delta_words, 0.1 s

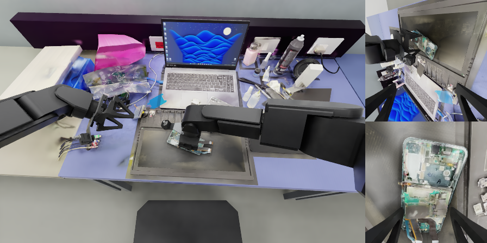R 28 587 256, -1 100 1, 24 0 97, 67. L -189 451 266, 77 64 -1, -64 77 1, 86. Base. Camera 616, 0 86 50, 100 0 0

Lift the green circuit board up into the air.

R right 1 down 3 near 1 tipaway 0 close 1 L right 0 tipaway 0 open 1 B500500500
